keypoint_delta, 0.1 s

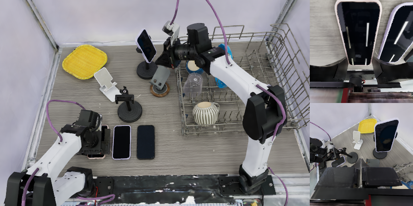R -8 701 590, -88 35 33, 42 23 88, 0. L -269 927 299, 0 98 22, 100 0 1, 75. Camera 945, -3 87 50, 100 3 0

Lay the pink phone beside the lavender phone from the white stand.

R500506502500503498500503498 L500500500460499500540499501
